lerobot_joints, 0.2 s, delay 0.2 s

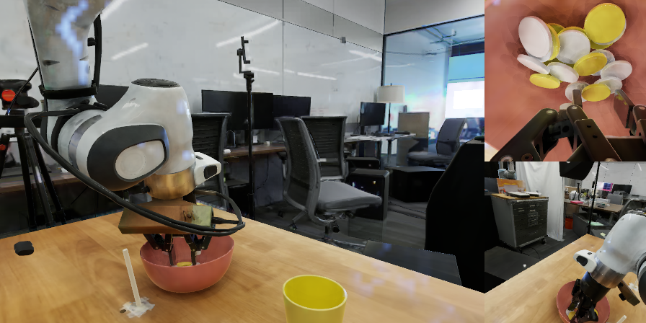R joints -13 35 24 -135 -5 182 -39, 541 157 26, 23 25 -94, -74 67 0, 40. Camera 270 -352 296, 63 76 -14, 77 -64 -2
{"j1.pos": -13.3, "j2.pos": 34.9, "j3.pos": 23.5, "j4.pos": -134.8, "j5.pos": -4.9, "j6.pos": 182.4, "j7.pos": -38.8, "grip.pos": 45}

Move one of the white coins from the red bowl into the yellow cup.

{"j1.pos": -12.7, "j2.pos": 35.5, "j3.pos": 23.0, "j4.pos": -134.2, "j5.pos": -5.0, "j6.pos": 182.3, "j7.pos": -38.6, "grip.pos": 46}
